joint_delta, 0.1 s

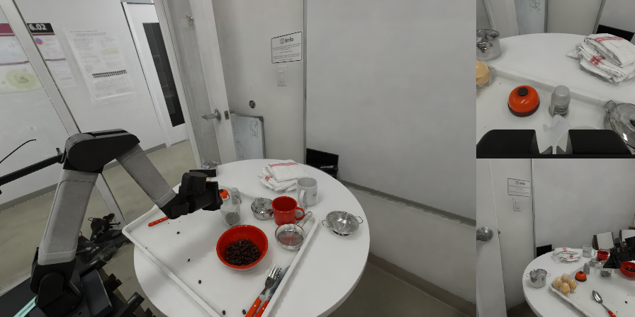R joints -3 125 50 49 -23 -16, 485 28 87, 84 34 -41, 40 -91 7, 4. Camera 135 -518 575, 59 68 -44, 69 -70 -15

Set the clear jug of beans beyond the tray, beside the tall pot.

R500473500493500501496
